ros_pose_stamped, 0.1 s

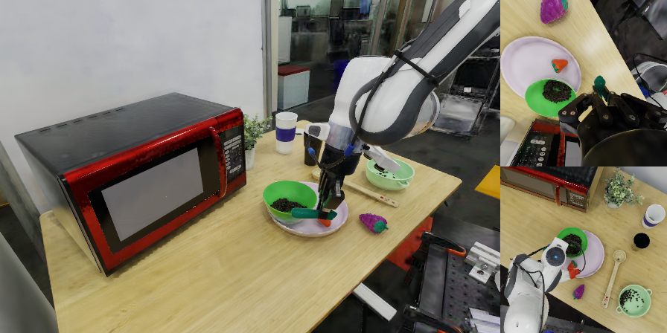R 425 92 129, 7 20 -98, -51 85 14, 19. Camera 280 590 561, 49 -69 -52, -82 -57 -2
pose: {position: {x: 0.4249, y: 0.0917, z: 0.1294}, orientation: {x: -0.259, y: 0.960, z: 0.087, w: 0.058}}
gripper: {position: 0.0188}

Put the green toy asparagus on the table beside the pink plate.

pose: {position: {x: 0.4228, y: 0.1219, z: 0.1037}, orientation: {x: -0.267, y: 0.959, z: 0.087, w: 0.048}}
gripper: {position: 0.0005}
